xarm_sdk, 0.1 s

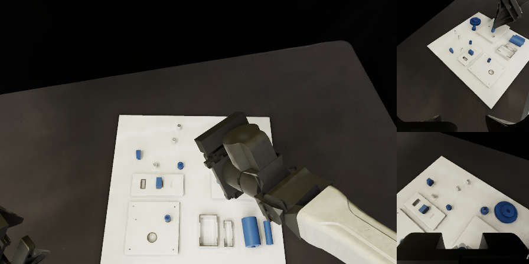R 350 -102 91, 62 26 -74, 39 -92 0, 13. L 298 252 170, 38 -62 -69, -86 -52 0, 74. Camera 141 20 744, 44 -14 -89, -25 -97 3
right.set_servo_cartesian([349.8, -101.9, 91.4, 179.9, -42.0, 22.9])
right.set_gripper_position(154)
left.set_servo_cartesian([298.3, 252.2, 169.7, 179.7, -46.8, -58.6])
left.set_gripper_position(850)

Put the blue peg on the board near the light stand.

right.set_servo_cartesian([324.3, -61.6, 104.0, 179.1, -38.4, 30.4])
right.set_gripper_position(0)
left.set_servo_cartesian([298.3, 252.2, 169.8, 179.8, -46.8, -58.7])
